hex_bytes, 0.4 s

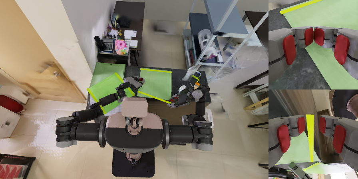R 350 1234 565, -37 91 15, -40 -1 -92, 39. L 98 1233 832, 51 61 61, 75 2 -66, 8. Camera 1250, 1 87 50, 100 -1 0

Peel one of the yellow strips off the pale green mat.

816801832800800800A4A800800800800800800EDA
